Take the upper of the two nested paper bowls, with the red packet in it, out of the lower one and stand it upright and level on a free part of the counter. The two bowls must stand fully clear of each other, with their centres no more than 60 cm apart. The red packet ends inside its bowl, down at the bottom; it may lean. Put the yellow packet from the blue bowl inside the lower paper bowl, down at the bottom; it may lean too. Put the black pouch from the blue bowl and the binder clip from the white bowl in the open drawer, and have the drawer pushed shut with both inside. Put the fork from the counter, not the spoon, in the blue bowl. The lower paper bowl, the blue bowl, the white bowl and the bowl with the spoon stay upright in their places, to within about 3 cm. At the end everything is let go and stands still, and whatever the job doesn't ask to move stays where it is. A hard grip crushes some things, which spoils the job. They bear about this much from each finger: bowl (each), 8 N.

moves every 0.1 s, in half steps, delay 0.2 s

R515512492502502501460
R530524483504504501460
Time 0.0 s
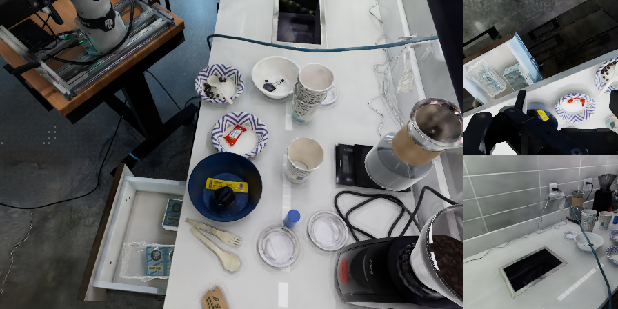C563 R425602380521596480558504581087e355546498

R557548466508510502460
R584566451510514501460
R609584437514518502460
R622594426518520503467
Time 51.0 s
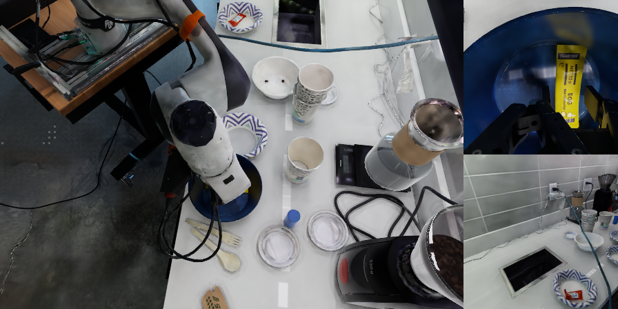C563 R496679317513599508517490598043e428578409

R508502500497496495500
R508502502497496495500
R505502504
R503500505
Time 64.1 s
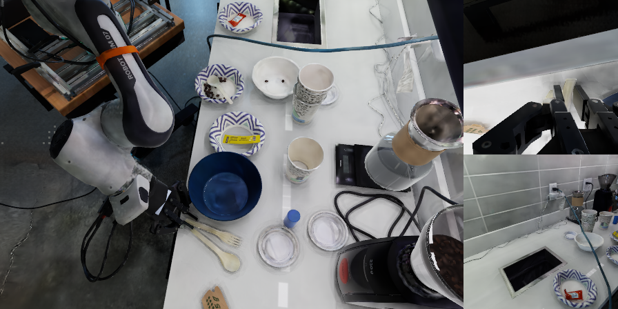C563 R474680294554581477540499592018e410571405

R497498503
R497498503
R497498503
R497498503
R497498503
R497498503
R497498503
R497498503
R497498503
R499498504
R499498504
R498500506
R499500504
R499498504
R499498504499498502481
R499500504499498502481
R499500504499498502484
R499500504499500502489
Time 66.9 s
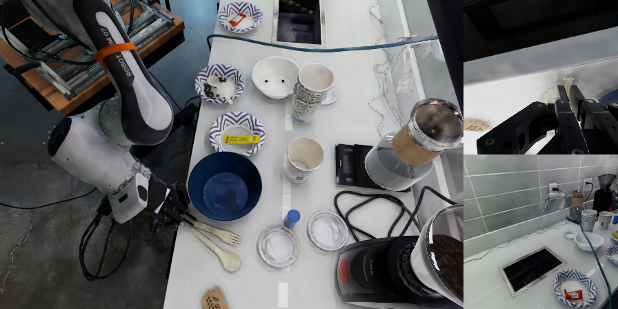C563 R474677294554581476540500592010e410568407

R486392506
R495382526
R504380545
R522416585504498501490
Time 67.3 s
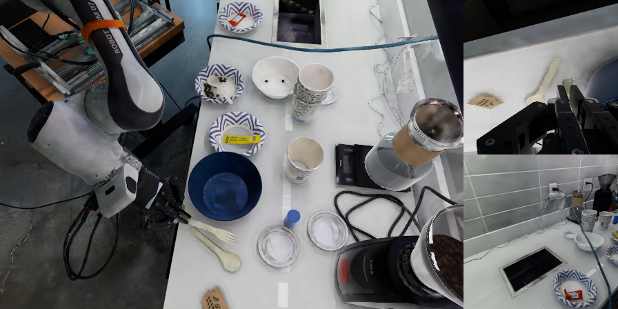C563 R472663293554580475540501591010e408562412

R535452618506496502490
R541486634505496504490
R541504634
R526516601509502519490
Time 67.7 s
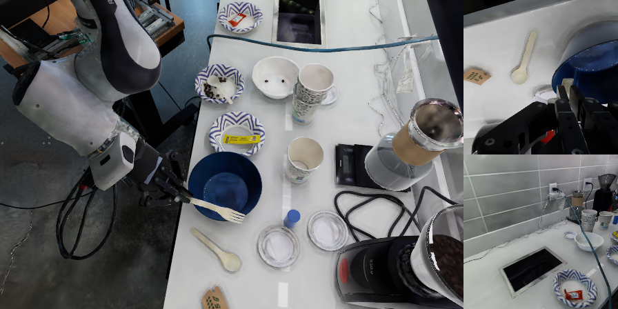C563 R478652308554581478537500593010e407553421

R512522568515504535490
R500526531521504552490
R495530511525504559490
R495534495524504555490
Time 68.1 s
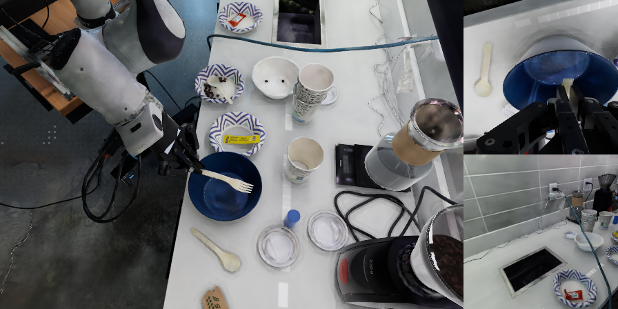C563 R481656320542589483537500593010e410549427

R500540477520504547490
R504546470514504531490
R507550467509504519490
R506538471506504510490
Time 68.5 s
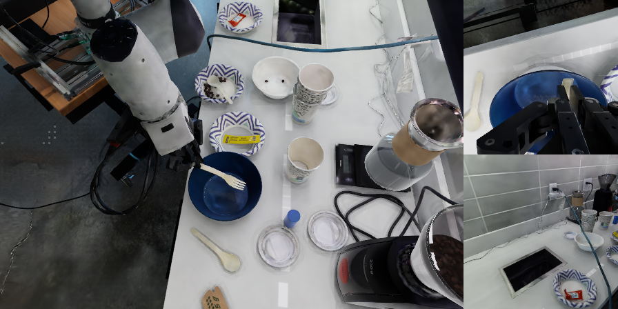C563 R479660323518598493537500593010e415552426

R505524474502502507490
R506510479
R507502481
R507500483
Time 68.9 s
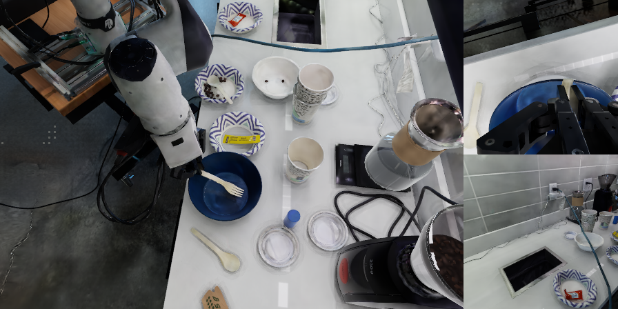C563 R479664321516599494538499593010e418555423

R507502483
R506504485
R508504488
R505504491
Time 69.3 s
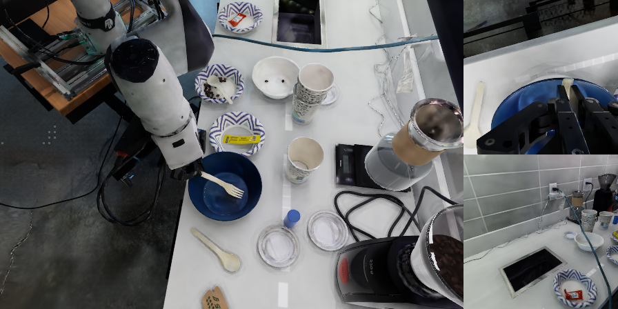C563 R479664320515599494538500593010e418556423

R504500495
hold
hold
R497498503
